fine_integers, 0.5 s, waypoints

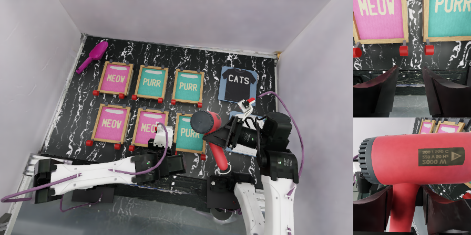R 160 -153 281, 36 89 -29, 22 -38 -90, 54. L 106 10 133, 52 -5 -85, -11 -99 -1, 48. Camera 38 -43 856, 30 0 -95, 4 -100 1
15996,-15340,28076,-18973,258,-5053,5362,10609,1007,13253,29947,-1625,8505,4787

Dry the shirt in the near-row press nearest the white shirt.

16733,-17009,27627,-19665,1086,-5502,3463,11368,-3094,8968,29691,-1190,9612,4768
